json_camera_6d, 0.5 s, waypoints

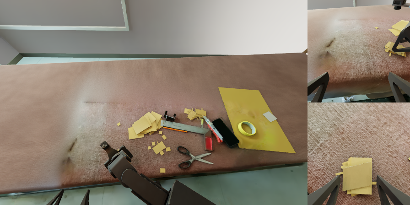R -177 274 568, -33 27 90, 66 -62 43, 61. L -316 362 453, -1 -59 81, 100 3 3, 99. Camera 658, 1 -55 -84
{"right": {"position": [-0.177, 0.274, 0.568], "rotation": [-0.670, -0.742, -0.027, 0.664, -0.615, 0.426], "gripper": 0.061}, "left": {"position": [-0.316, 0.362, 0.453], "rotation": [0.045, -0.808, -0.587, 0.999, 0.031, 0.034], "gripper": 0.099}}

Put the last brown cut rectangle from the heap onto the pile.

{"right": {"position": [-0.158, 0.259, 0.554], "rotation": [-0.660, -0.751, -0.020, 0.678, -0.607, 0.416], "gripper": 0.084}, "left": {"position": [-0.316, 0.362, 0.453], "rotation": [0.045, -0.808, -0.587, 0.999, 0.031, 0.034], "gripper": 0.099}}
